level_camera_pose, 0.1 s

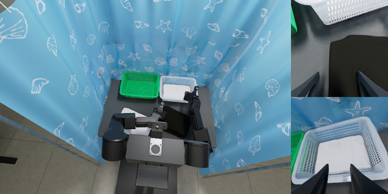R 366 1046 667, -5 53 85, 95 28 -13, 36. L 153 1191 569, 31 75 59, 89 -1 -46, 63. Camera 1257, 1 86 51, 100 -2 0
R592761417495553585595528487036 L538798392531575559589499454063

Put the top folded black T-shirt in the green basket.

R592762417495553585595528487036 L538800393530576558590499456063
